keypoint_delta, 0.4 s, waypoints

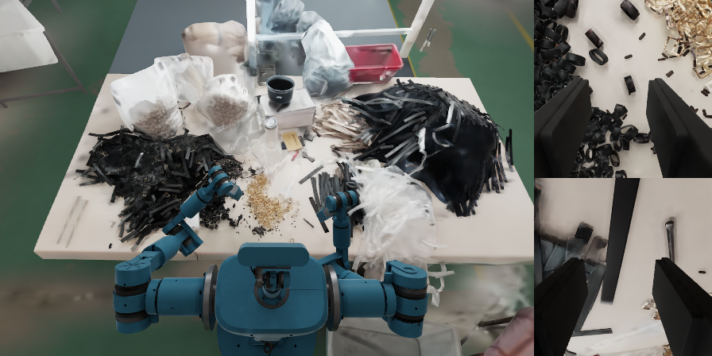R 291 1293 573, -12 97 21, -87 0 -49, 38. L -157 1289 673, 11 98 18, 86 0 -51, 32. Camera 1396, 1 86 51, 100 -1 0

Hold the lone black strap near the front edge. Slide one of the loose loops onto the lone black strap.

R503533473506498499507498517 L495521507489500452553499492
